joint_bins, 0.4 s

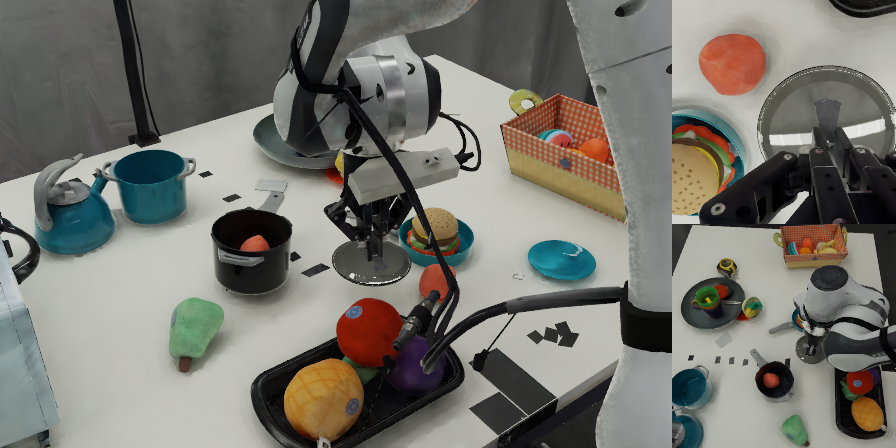R joints 1 33 -16 -114 11 146 -10, 580 -154 67, -3 -3 -100, 20 98 -4, 11. Camera -101 368 698, 68 -46 -57, -56 -83 0

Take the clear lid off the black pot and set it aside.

125 134 131 129 130 134 126 2
